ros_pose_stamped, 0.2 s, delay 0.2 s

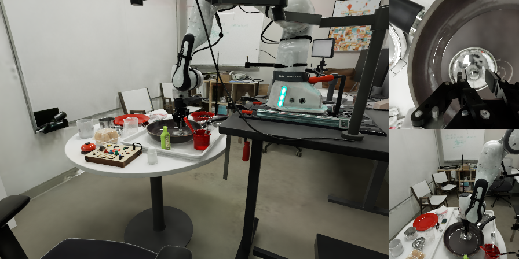R 531 -83 54, -3 0 -100, 20 98 0, 37. Camera -16 935 430, 39 -86 -33, -91 -42 0
pose: {position: {x: 0.5307, y: -0.0828, z: 0.0544}, orientation: {x: -0.101, y: -0.995, z: 0.001, w: 0.014}}
gripper: {position: 0.0365}

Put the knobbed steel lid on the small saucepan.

pose: {position: {x: 0.5371, y: -0.0845, z: 0.0367}, orientation: {x: -0.102, y: -0.995, z: 0.002, w: -0.002}}
gripper: {position: 0.0362}
